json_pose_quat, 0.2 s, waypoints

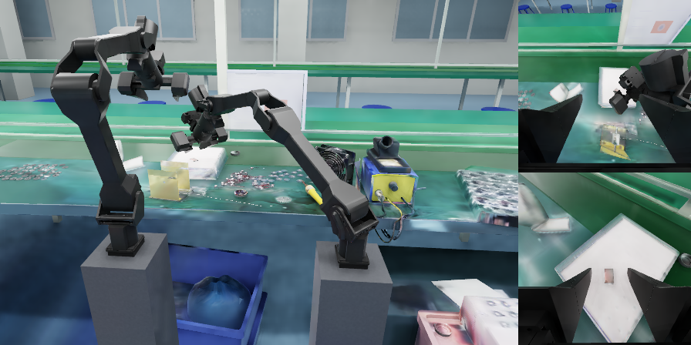R 469 210 81, 50 48 -73, 70 -72 0, 53. L 352 261 273, 74 3 -67, 3 -100 -1, 86. Camera -655 -105 462, 92 8 -38, 8 -100 0
{"right": {"position": [0.469, 0.210, 0.081], "rotation": [0.138, -0.861, -0.349, -0.344], "gripper": 0.053}, "left": {"position": [0.352, 0.261, 0.273], "rotation": [0.010, -0.913, -0.009, -0.407], "gripper": 0.086}}

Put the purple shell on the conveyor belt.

{"right": {"position": [0.468, 0.208, 0.080], "rotation": [0.137, -0.862, -0.349, -0.342]}, "left": {"rotation": [0.010, -0.913, -0.010, -0.408]}}
